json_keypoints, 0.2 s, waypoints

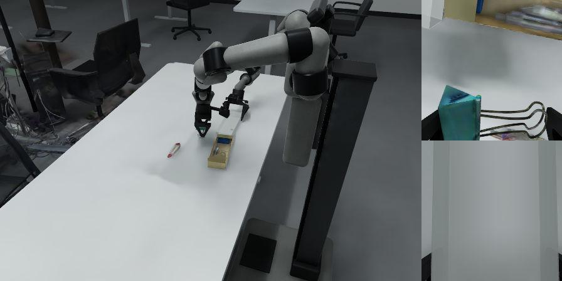R 312 -284 20, 0 50 -87, 100 -1 0, 75. L 386 -49 80, 3 1 -100, -30 95 0, 74. Camera -34 1058 870, 27 -77 -58, -95 -33 0
{"right": {"points": [311.7, -343.8, 123.5, 264.9, -283.3, 19.6, 359.5, -284.0, 19.7]}, "left": {"points": [382.6, -49.9, 200.0, 371.6, -4.0, 80.2, 399.7, -93.3, 79.9]}}

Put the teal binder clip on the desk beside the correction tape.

{"right": {"points": [311.7, -343.7, 123.5, 268.2, -283.3, 19.6, 356.2, -284.0, 19.7]}, "left": {"points": [409.5, -62.1, 188.1, 395.7, -22.4, 68.2, 423.7, -100.9, 68.0]}}
